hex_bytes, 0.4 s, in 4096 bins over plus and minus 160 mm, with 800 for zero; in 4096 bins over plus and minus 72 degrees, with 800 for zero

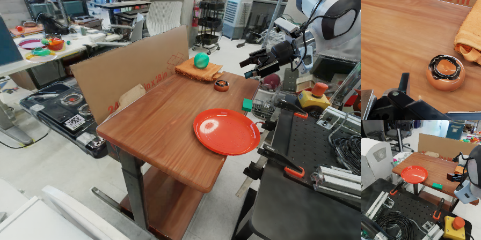R 241 263 610, -86 51 6, 7 0 100, 87. Camera 347, 4 64 76, 100 -6 0

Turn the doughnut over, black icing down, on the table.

7998159C380080080000F
